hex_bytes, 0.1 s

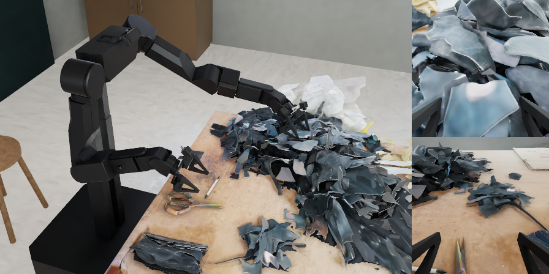R -18 1095 1329, 88 38 -29, -32 1 -95, 99. L 405 1154 1716, 59 60 -54, -60 -11 -79, 95. Camera 1257, 0 56 83, 100 0 0

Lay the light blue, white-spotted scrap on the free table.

8008008008008008000288057FB802807803801278
